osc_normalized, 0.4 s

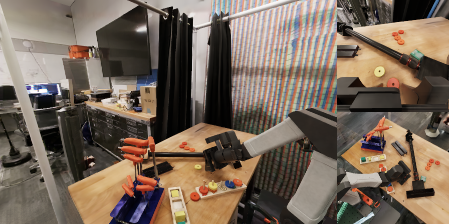R 346 -125 16, 78 -21 -59, -26 -97 1, 57. Camera 62 454 470, 69 -68 -24, -71 -71 -2

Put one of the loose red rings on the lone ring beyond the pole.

[0.000, -0.002, 0.000, -0.002, -0.002, 0.006, 0.40]
